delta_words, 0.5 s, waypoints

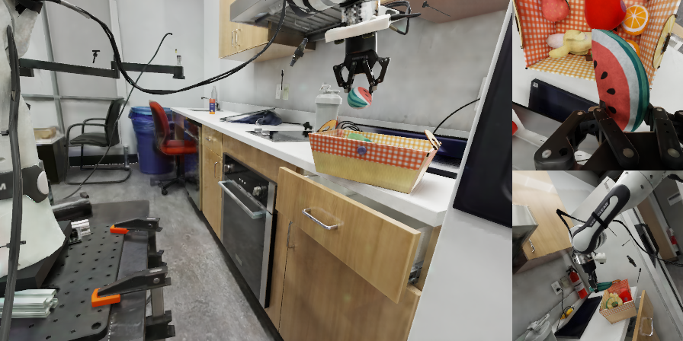R 285 -15 713, 20 98 5, -82 14 55, 48. Camera 378, 2 28 96, 100 -6 0

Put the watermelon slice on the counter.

R left 65 down 16 away 153 tipaway 6 ccw 2 tipleft 2 close 40
